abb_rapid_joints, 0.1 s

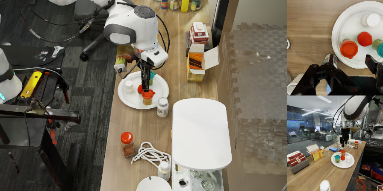R joints -4 22 -2 -106 -2 130 -6, 637 -66 128, 2 -2 -100, -1 100 -2, 63. Camera 684 -959 1147, -4 63 -77, 100 6 0
MoveAbsJ [-3.9,22.0,-1.7,-106.4,-2.0,129.7,-5.6], vmax, fine, tool0;
g_MoveTo 62.6;

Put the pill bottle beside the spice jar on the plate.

MoveAbsJ [-6.1,29.7,-1.5,-93.9,-0.2,123.6,-8.7], vmax, fine, tool0;
g_MoveTo 62.1;
